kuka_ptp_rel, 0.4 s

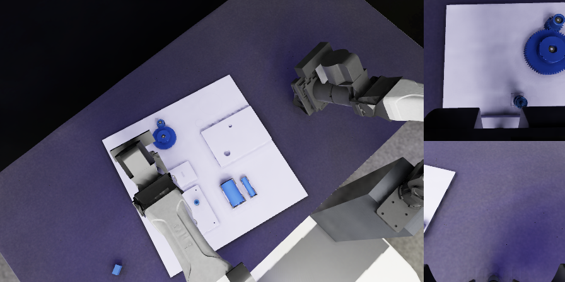R joints 2 89 41 1 0 0, 355 -235 32, 68 3 -73, 4 -100 0, 44. L joints -7 115 80 -28 3 5, 435 190 30, 44 -10 -89, -22 -97 0, 7. Camera 236 198 880, 22 -20 -95, -68 -73 0

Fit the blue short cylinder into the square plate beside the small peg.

R: PTP_REL {A1 0.04, A2 -0.08, A3 -0.07, A4 -0.02, A5 0.02, A6 0.03}
R: GRIP(43.9)
L: PTP_REL {A1 0.03, A2 -0.03, A3 0.13, A4 -0.18, A5 0.05, A6 0.01}
L: GRIP(0.0)
